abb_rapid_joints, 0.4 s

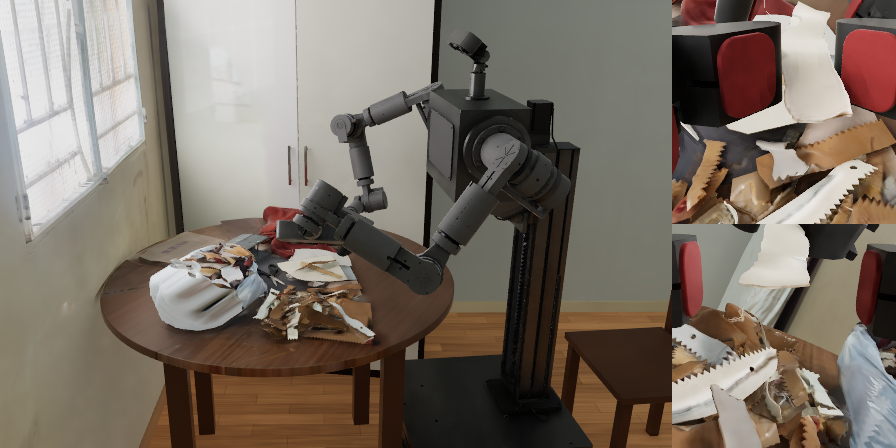R joints -28 69 -65 -81 -96 80 143, 401 -67 156, 35 93 8, 86 -35 37, 96. L joints -126 -85 111 -86 -79 89 60, 424 -1 186, -13 -90 -42, -98 18 -7, 3. Camera 561 1777 880, -10 -93 -34, -99 10 0
T_ROB_R: MoveAbsJ [-27.6,69.2,-65.5,-81.0,-96.3,79.6,142.5], vmax, fine, tool0;
T_ROB_R: g_MoveTo 96.4;
T_ROB_L: MoveAbsJ [-126.2,-85.3,111.2,-85.9,-79.1,89.5,60.4], vmax, fine, tool0;
T_ROB_L: g_MoveTo 2.6;

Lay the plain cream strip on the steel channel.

T_ROB_R: MoveAbsJ [-32.1,69.5,-65.3,-77.9,-96.6,81.1,141.9], vmax, fine, tool0;
T_ROB_R: g_MoveTo 105.6;
T_ROB_L: MoveAbsJ [-126.2,-85.2,111.2,-85.8,-79.2,89.8,60.6], vmax, fine, tool0;
T_ROB_L: g_MoveTo 0.5;
